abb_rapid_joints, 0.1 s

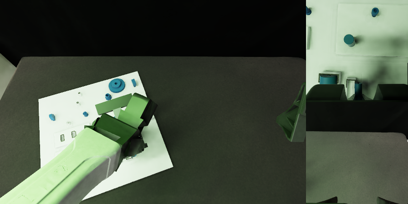R joints 0 73 72 -42 0 0, 336 -253 232, 73 -1 -68, -1 -100 1, 74. L joints -26 105 70 -40 -18 -46, 325 111 36, 35 17 -92, 37 -93 -3, 11. Camera 201 32 567, 47 3 -88, 1 -100 -2
T_ROB_R: MoveAbsJ [0.0,72.7,72.3,-42.4,0.3,-0.2], vmax, fine, tool0;
T_ROB_R: g_MoveTo 74.0;
T_ROB_L: MoveAbsJ [-26.3,105.0,69.6,-40.5,-17.5,-45.9], vmax, fine, tool0;
T_ROB_L: g_MoveTo 11.0;

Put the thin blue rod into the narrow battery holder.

T_ROB_L: MoveAbsJ [-24.9,101.9,67.8,-39.5,-15.8,-42.7], vmax, fine, tool0;
T_ROB_L: g_MoveTo 0.0;
